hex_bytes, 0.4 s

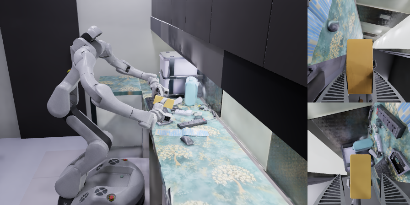R 68 644 1705, 30 6 95, -24 97 1, 89. L 46 637 1793, 14 12 -98, 26 -96 -8, 61. Camera 854, 0 34 94, 100 0 0

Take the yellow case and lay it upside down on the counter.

8177FA8198188128183F67E081383D7E37F87FC96C
